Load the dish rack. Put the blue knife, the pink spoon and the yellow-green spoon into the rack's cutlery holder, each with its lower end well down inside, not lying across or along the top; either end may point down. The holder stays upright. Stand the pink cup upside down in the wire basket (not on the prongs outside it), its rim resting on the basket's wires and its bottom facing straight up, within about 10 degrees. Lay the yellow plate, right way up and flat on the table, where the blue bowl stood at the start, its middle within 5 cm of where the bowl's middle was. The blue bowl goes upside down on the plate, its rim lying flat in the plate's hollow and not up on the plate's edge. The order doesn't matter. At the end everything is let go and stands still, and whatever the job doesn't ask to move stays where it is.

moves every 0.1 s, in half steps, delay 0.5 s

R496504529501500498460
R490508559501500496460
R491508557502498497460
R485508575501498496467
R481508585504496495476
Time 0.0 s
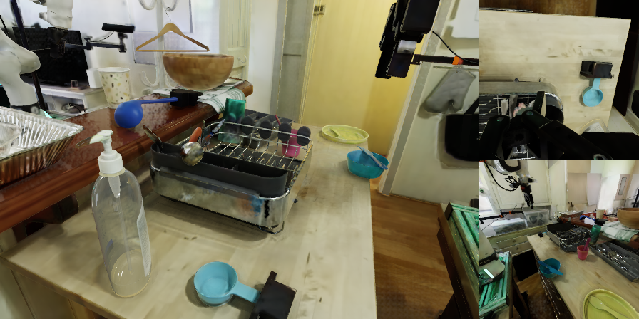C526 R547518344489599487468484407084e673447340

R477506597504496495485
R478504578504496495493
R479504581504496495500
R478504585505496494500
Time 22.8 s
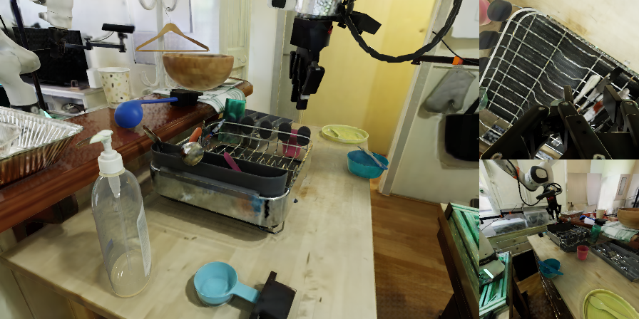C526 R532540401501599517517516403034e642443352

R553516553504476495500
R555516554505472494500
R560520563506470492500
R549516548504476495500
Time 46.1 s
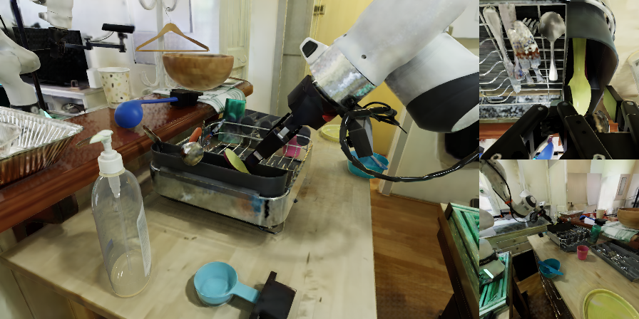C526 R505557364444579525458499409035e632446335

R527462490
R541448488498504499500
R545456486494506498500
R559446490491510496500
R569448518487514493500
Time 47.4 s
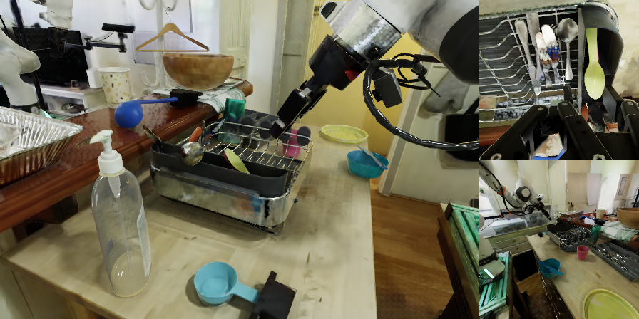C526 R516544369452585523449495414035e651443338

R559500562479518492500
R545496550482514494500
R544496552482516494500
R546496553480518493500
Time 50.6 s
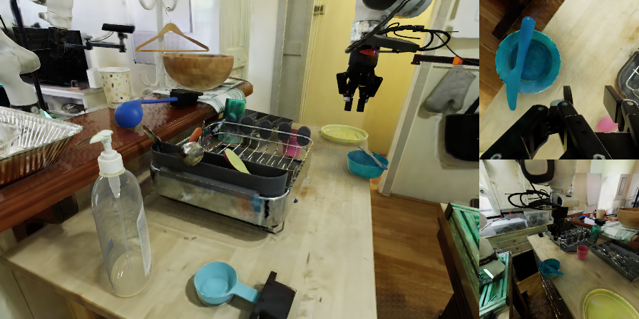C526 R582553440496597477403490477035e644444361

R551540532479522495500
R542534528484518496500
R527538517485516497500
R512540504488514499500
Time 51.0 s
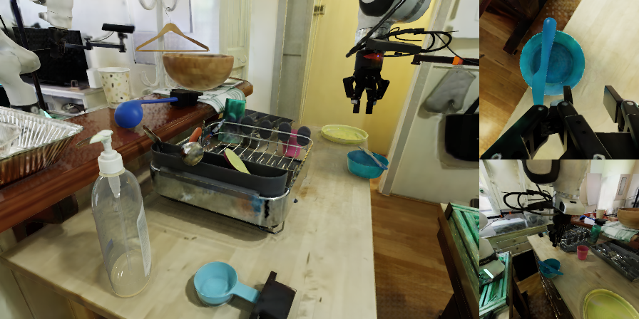C526 R591557445499595469401494486035e641445367

R502540497490512500500
R501536496492512501500
R501530496492512501500
R500526497493512503500
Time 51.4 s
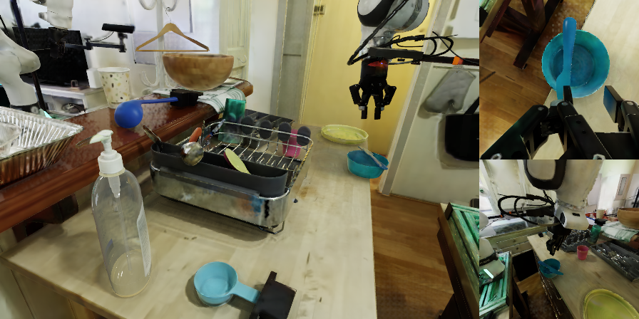C526 R600562448501592462400499494035e637447372

R500522497495512504500
R498520496495512504500
R498520496495512504500
R498520496495512504500
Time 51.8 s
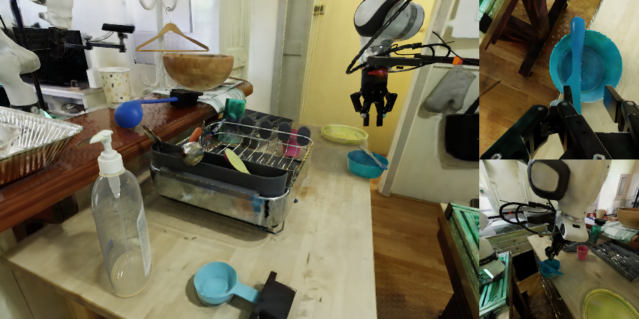C526 R602567447503591458400501496035e634448375

R496516495496512505500
R495512496498510503500
R494508498499510504500
R491506499499508504500
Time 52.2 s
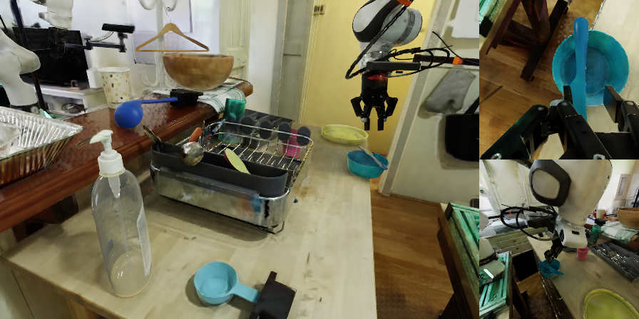C526 R603570447503590456400502498035e633449377

R491504499499508504500
R491504499499508504500
R494506498499508504500
R496506499500506503500
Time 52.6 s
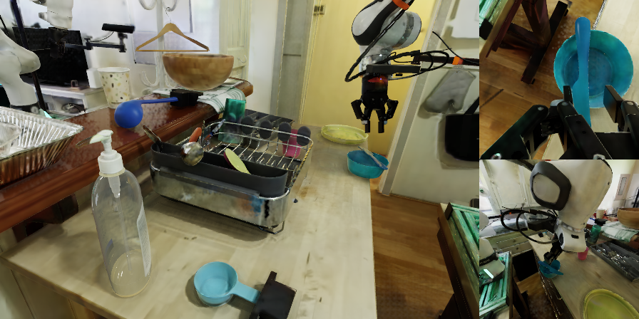C526 R604571446503589455400503499035e632450378

R497504500
R496504502
R495502504
R495502504
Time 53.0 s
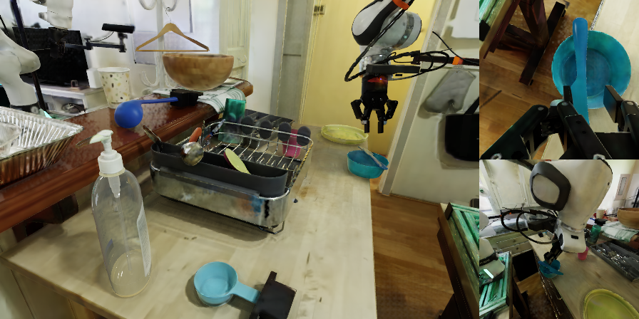C526 R603571446500589454400501501035e632450378

hold
hold
hold
hold
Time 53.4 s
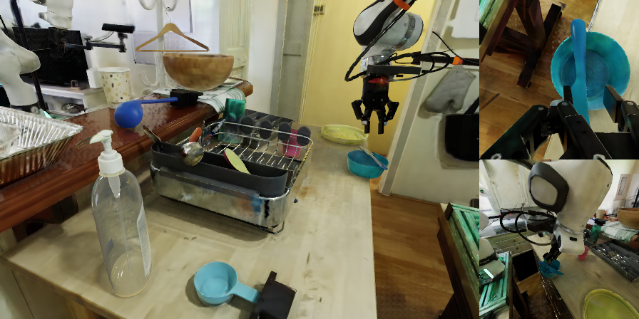C526 R603572446499589454400500503035e633450378

hold
hold
hold
R501518486
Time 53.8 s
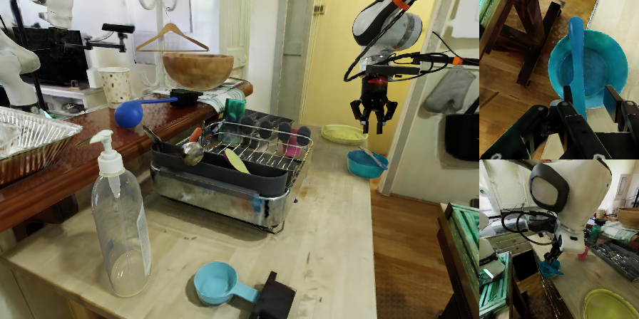C526 R602572446499589454400500503035e633450378

R499536470500496500500
R499552460
R498556459
R498542469
R498536476
R496532482
R496530485
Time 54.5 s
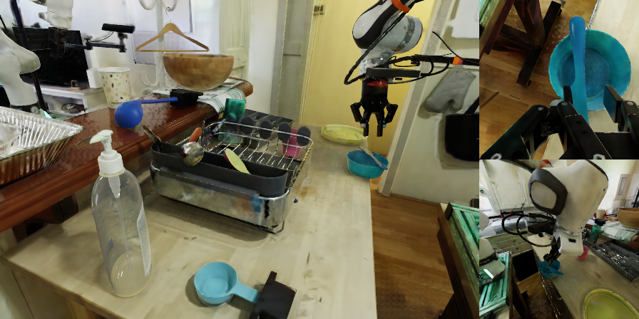C526 R603576444500589455400501503035e632450378

R495522489
R497520490
R496518492499494502500
R496518492499494502500
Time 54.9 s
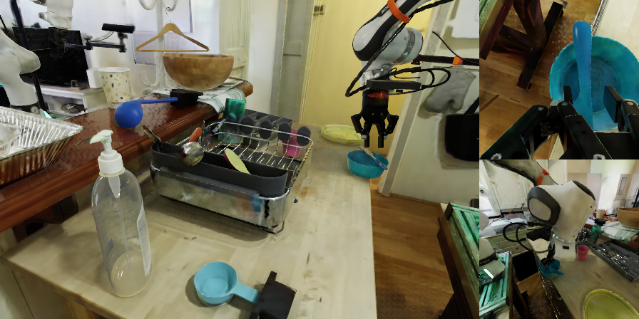C526 R603582439500589455400501503035e632450378

R496518492500494503500
R494520491500494503500
R495520489499494504500
R496514492499496504500
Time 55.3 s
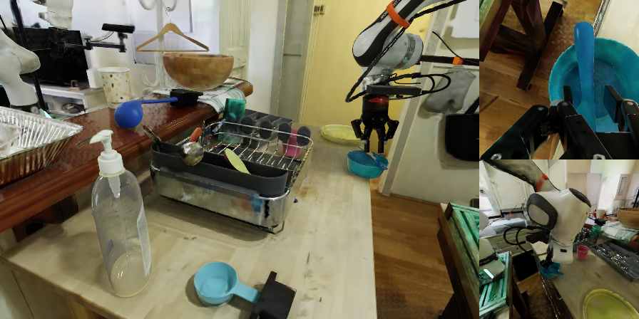C526 R603585438500589455400502503035e631450378

R496510495
R496506499
R497504500
R497504500499494502500
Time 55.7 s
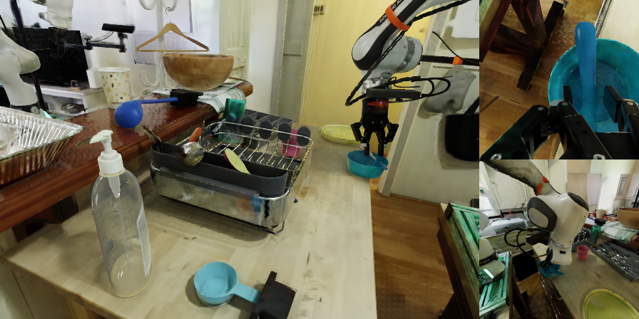C526 R603587437500589455400502503035e631450379

R497502500499494502500
R497502500499496502465
R499502502499496502465
R500500503500498500468
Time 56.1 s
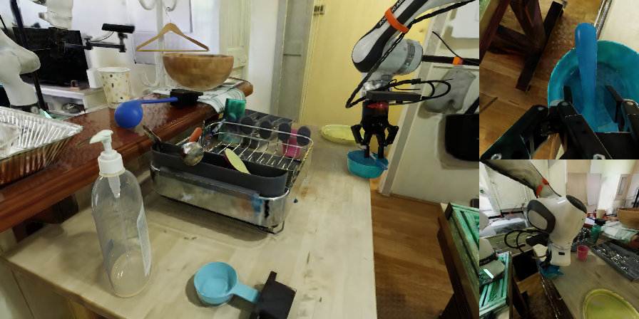C526 R603588436500589455400502503035e630451379

R502500504500500500477
R501498506500500500486
R501498506500500500486
R499500504500500500487
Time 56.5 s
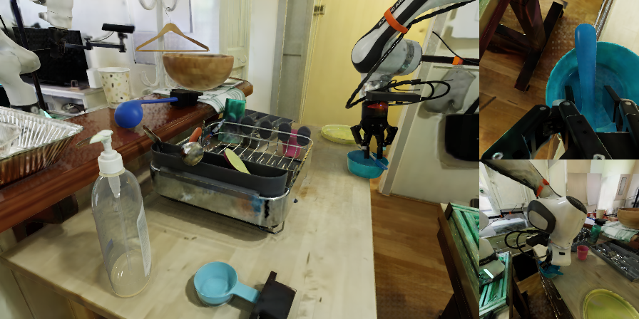C526 R602588435500589454400500501023e630451379

hold
hold
hold
hold
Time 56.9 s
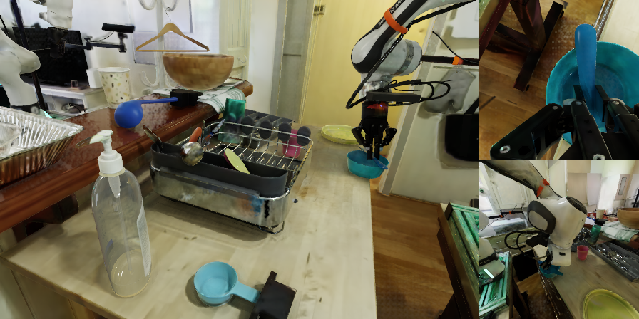C526 R602588436500589454400500500014e630451379

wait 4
R501470498
R501440498
R488400489510494503490
R478366479520488507490
R456356456531484508490
R439358431536482509490
R435386416536482509490
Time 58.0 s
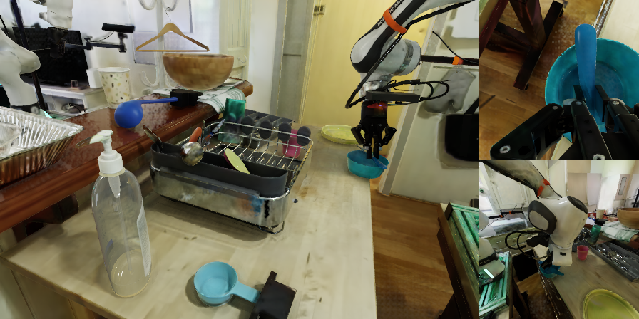C526 R602588437500589454400500500014e631450378

R439414417536484509490
R445436429534486507490
R472462450526492504490
R472468457528492503490
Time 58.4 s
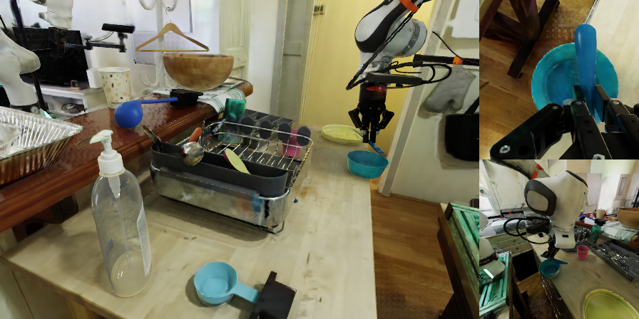C526 R594571436498593463400495493014e639446369

R465468460529490504490
R452464453533488506490
R464468461526492504490
R463466459529492504490
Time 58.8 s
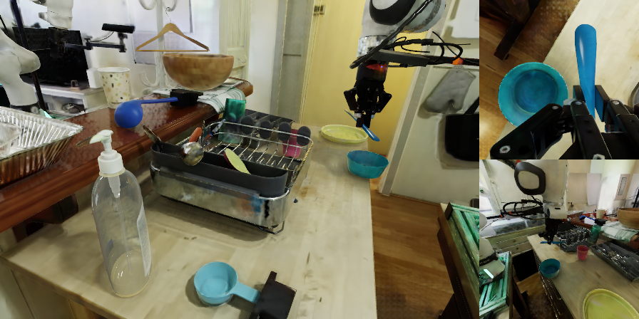C526 R582559426495597475402491483014e650443356

R460466459531492505490
R451462455533490506490
R465470463526492504490
R462470463528492505490
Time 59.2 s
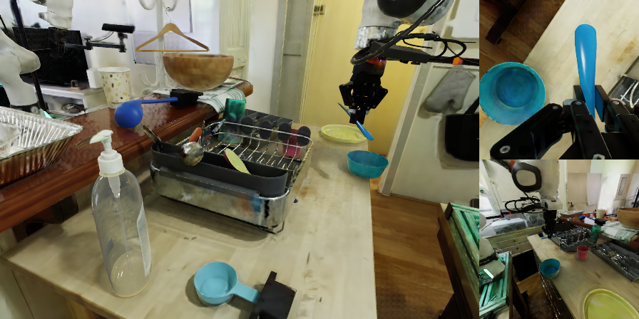C526 R574555420493599485403489476014e654443350

R460468464530492507490
R449466458533490509490
R463472466528492505490
R461472465528492505490
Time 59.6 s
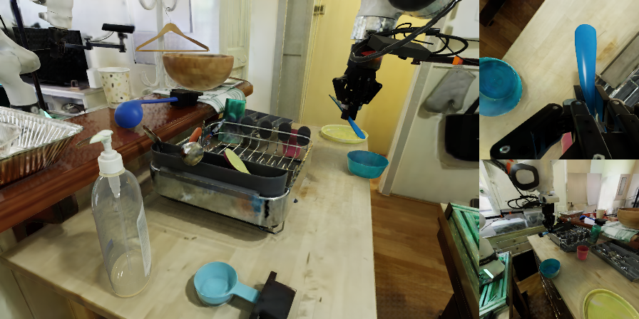C526 R565550414490599494405489470014e658443346

R457470464530492507490
R446466461533490509490
R462474468527492507490
R459472465527492507490
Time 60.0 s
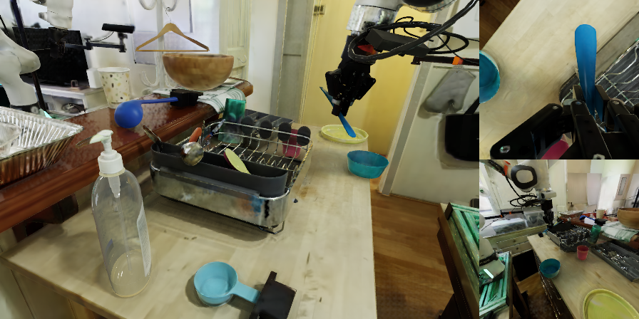C526 R556546408487599503408489463014e659444343

R455470467529492508490
R444466462533490509490
R458472470527492507490
R452470468527492507490
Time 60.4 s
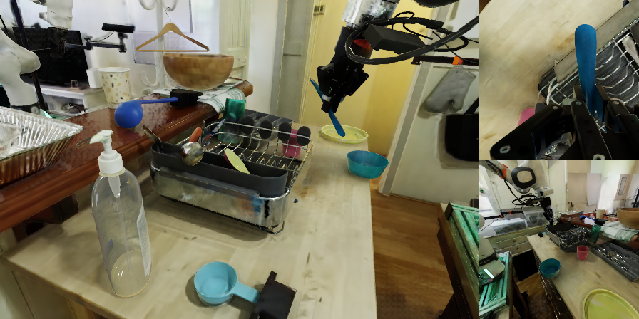C526 R547542402483598513410490457014e660444340

R445466467527490510490
R432462464532488511490
R448472473526492509490
R444476472526492509490
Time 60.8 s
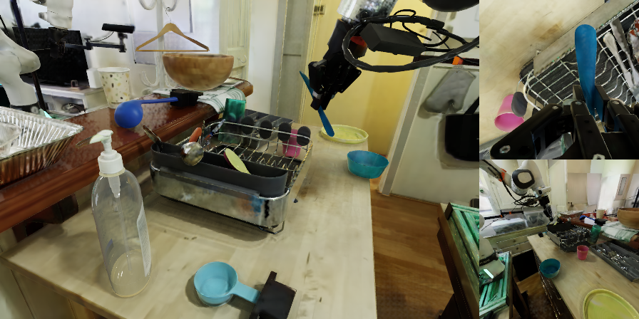C526 R539539396479595522413492451014e659444339

R438476473527490507490
R425474468530488509490
R439480476524492508490
R437480472524492508490
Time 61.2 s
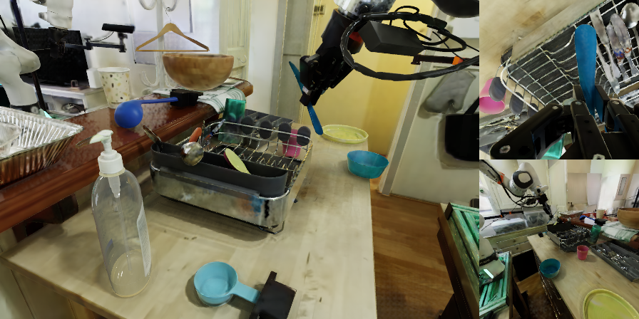C526 R531535389473592530417493445014e658444337

R431480470526490509490
R421476463529488511490
R435484470523490509490
R434490465523490509490
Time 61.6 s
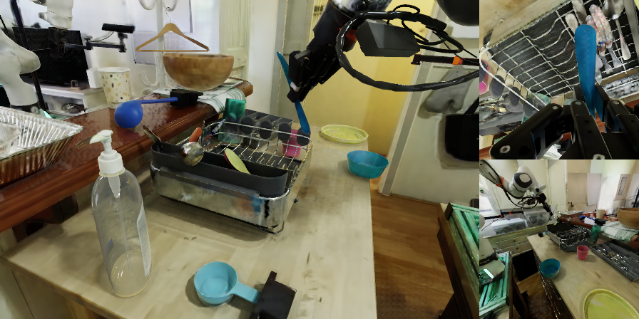C526 R523532383468587538420497440014e655444335

R430494464523488509490
R426494459525488510490
R435496463520488510490
R452512470517490510490
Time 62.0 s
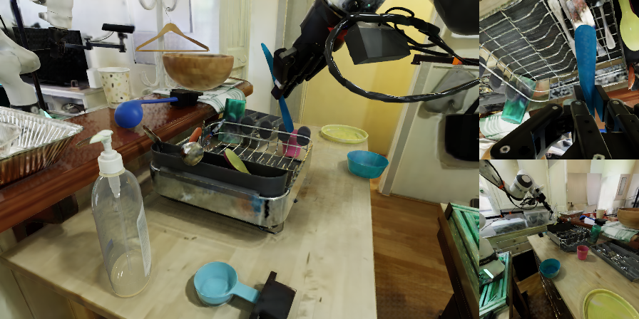C526 R514529377463581545424501435014e650444335

R467522481516492509490
R479530485514492508490
R483530486513492507490
R488526486511494505490
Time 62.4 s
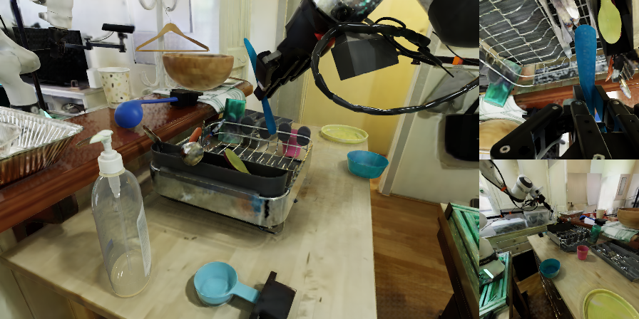C526 R505529371458575550427505432014e645444335

R489520487508494506490
R491518489508494506490
R493516490508494506490
R493516490509494504490
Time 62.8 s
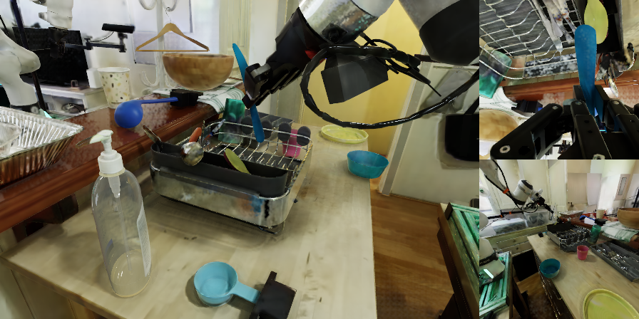C526 R502532368455571554429508430014e641444337

R494514491508494503490
R496510492506496505490
R498506496506496505490
R498502499506496505490
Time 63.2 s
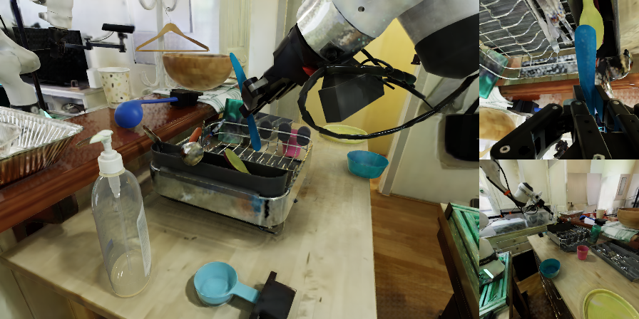C526 R501535367453570555430508429014e638444338

R498500499505496504490
R500500497505496504490
R500500497505496504490
hold
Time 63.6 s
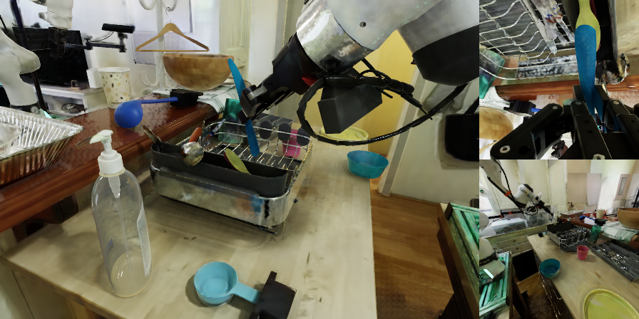C526 R500537366452569555430509429014e637444339

hold
hold
R504500501
R504498501
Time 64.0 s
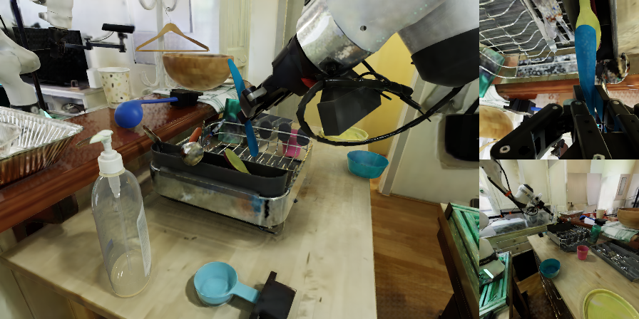C526 R500537366452568555431509428014e637444339

R504496501
R503494502
R503494502
R502496501
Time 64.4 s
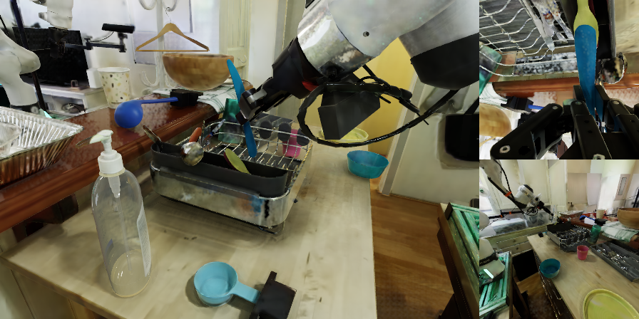C526 R500538366450567555432509428014e637444339

hold
hold
hold
hold
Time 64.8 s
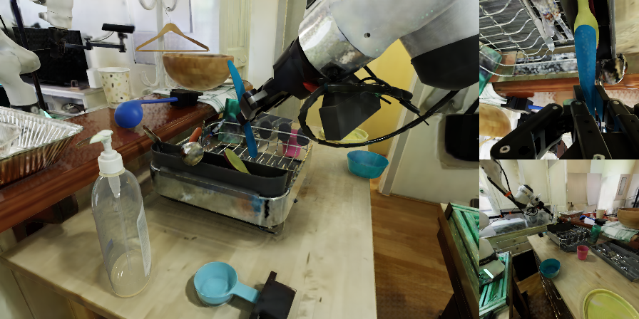C526 R500538366450567555432509428014e637444338

R506524499497502500490
R512546497496504502490
R516564494496504502490
R514572491
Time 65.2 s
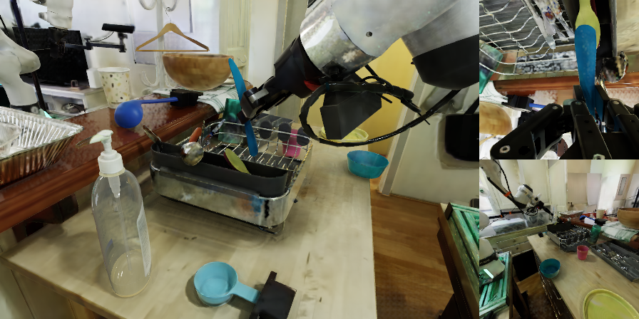C526 R500537366450566556432510428014e637444338

R507560490
R501552491
R497544493
R497540493
R496530495
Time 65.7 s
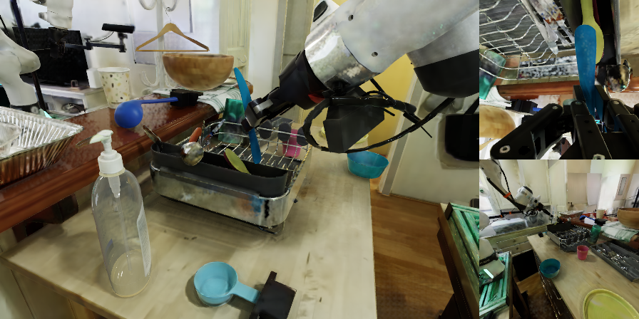C526 R503543366450566557430508429014e636444338

R496526495
R495522496
R498524496
R497522498
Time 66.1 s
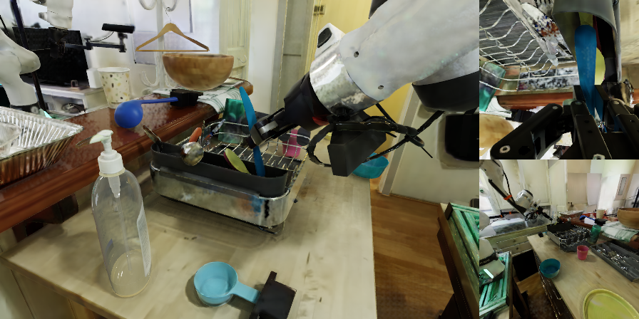C526 R505550365450566556430507429014e634444340

R498524499
R498524499
R497520500
R494514501
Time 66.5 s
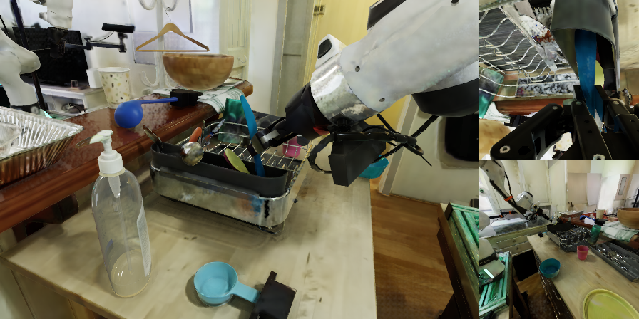C526 R505552364450567555430507428014e633444342

R494508501
R492506501
R492504501
R492504501
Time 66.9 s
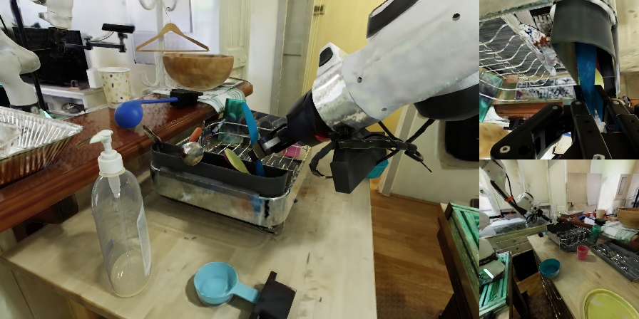C526 R506555364450567555431506428014e632444343

R491504499
R491502499
R491500499
R494500498
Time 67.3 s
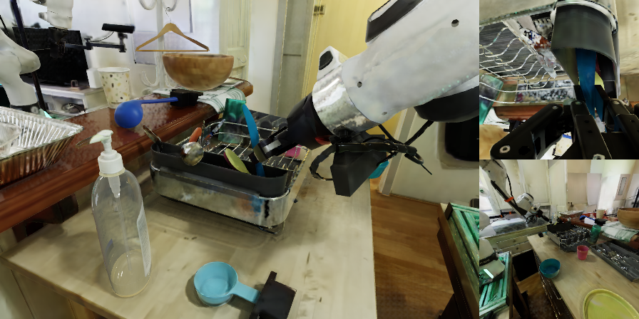C526 R506556364450567555430507429014e631445344

hold
hold
hold
hold
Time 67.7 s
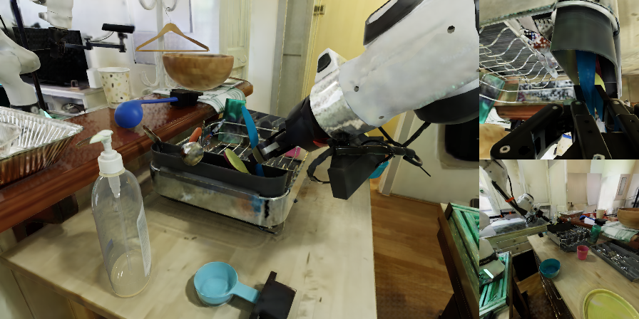C526 R505556364451567556430507429014e630445345

hold
R503500500500502500520
R503498500500502500520
R503498500500502500520
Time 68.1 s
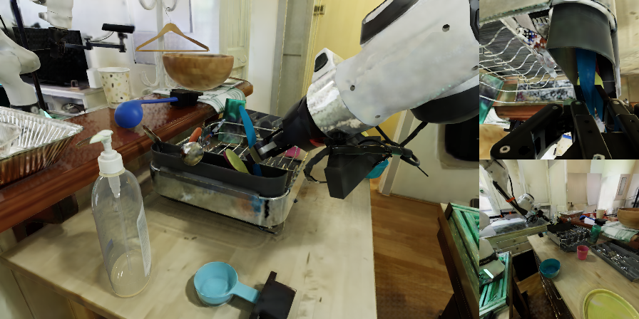C526 R505556364451567555430507429014e629445346

R503498500500502500511
hold
hold
hold
hold
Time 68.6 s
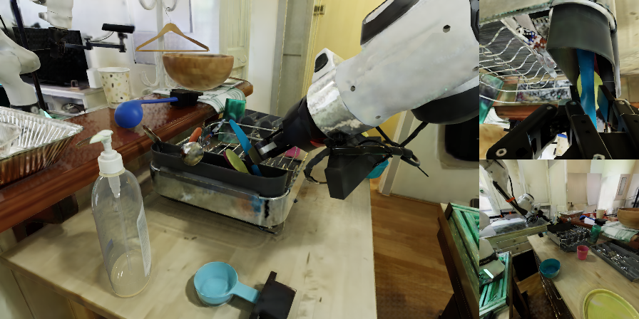C526 R505556364451567556430507429030e629445346

hold
hold
hold
hold
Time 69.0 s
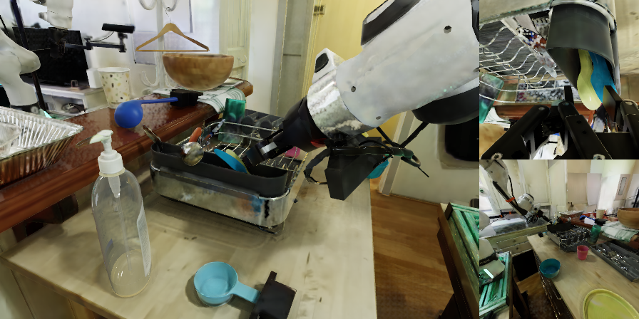C526 R505556364451567556430507429033e629445346

hold
hold
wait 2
R516478484
R532456466
